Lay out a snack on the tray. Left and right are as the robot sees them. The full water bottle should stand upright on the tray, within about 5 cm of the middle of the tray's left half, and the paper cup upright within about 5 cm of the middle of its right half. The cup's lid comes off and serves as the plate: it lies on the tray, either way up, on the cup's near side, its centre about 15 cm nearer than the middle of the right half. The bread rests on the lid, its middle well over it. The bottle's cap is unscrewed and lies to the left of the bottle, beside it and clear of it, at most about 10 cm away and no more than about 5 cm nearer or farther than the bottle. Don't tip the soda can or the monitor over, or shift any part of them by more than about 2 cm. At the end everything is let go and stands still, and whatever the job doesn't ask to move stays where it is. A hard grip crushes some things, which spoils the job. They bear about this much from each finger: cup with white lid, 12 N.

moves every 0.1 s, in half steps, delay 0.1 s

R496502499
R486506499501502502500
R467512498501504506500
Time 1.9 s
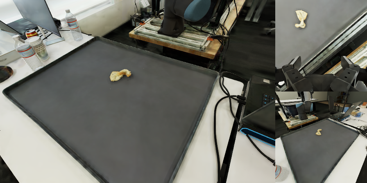C547 R495535415499600501477498597085

R447522498502506511500
R424532498503508515500
R403544499504510519500
R384552503505514524500
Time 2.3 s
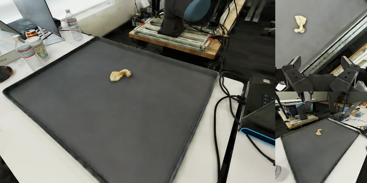C547 R488537414494600502480497598085

R369560507504516528500
R357568511505518530500
R348572517504522534500
R342578524506524536500
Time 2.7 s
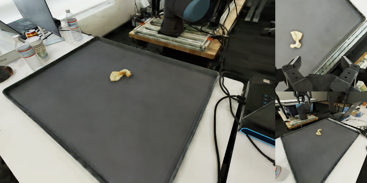C547 R473543414484599504486494599085

R342580534507526539500
R342582542507528541500
R348582552506530543500
R356580560506532543500
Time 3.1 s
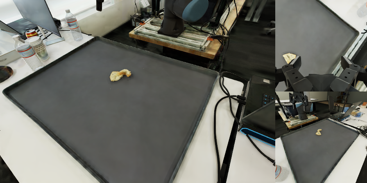C547 R451552418466594509499490599085

R367578567506532545500
R379574574506534545500
R392570579506534545500
R408564585506534543500
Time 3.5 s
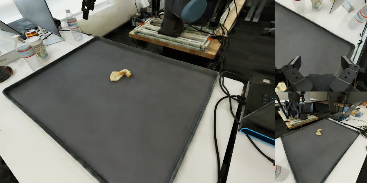C547 R435561426451585517514489598085

R421560588504534542500
R437554592505534540500
R451548591503532540500
R464542590503532538500
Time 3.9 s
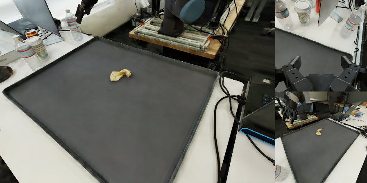C547 R425567436439575526530491595085

R477538585502530535500
R487532581503528532500
R495528573501524529500
R501524566502522525500
